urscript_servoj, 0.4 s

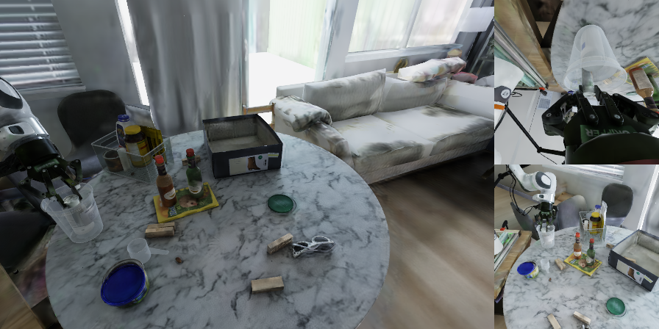R joints 8 -1 28 -147 -36 113 149, 329 88 142, -3 -67 -74, 100 0 -4, 33. Camera 216 -545 561, 67 48 -56, 58 -82 0
servoj([0.1360, -0.0093, 0.4876, -2.5599, -0.6206, 1.9749, 2.5979])
rq_move(160)

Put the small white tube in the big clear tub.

servoj([0.1310, 0.0352, 0.4848, -2.5775, -0.6872, 2.0328, 2.6776])
rq_move(255)
